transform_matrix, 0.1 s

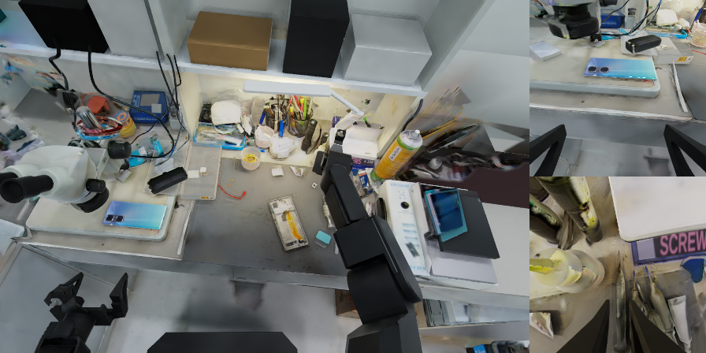R 747 -339 42, 48 -15 -86, -28 -96 0, 19. L 394 243 84, 93 -2 -37, -1 -100 2, 99. Base. Camera 270 -92 754, 52 -5 -85, 0 -100 6
right matrix: 0.828 -0.282 0.484 0.747 -0.242 -0.959 -0.145 -0.339 0.505 0.003 -0.863 0.042; gripper: 0.019
left matrix: 0.371 -0.009 0.928 0.394 0.016 -1.000 -0.016 0.243 0.928 0.021 -0.371 0.084; gripper: 0.099
base: 0.000 0.000 0.000

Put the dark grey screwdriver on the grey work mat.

right matrix: 0.837 -0.257 0.484 0.751 -0.223 -0.966 -0.128 -0.338 0.500 -0.001 -0.866 0.035
left matrix: 0.372 -0.009 0.928 0.394 0.016 -1.000 -0.016 0.243 0.928 0.021 -0.372 0.084
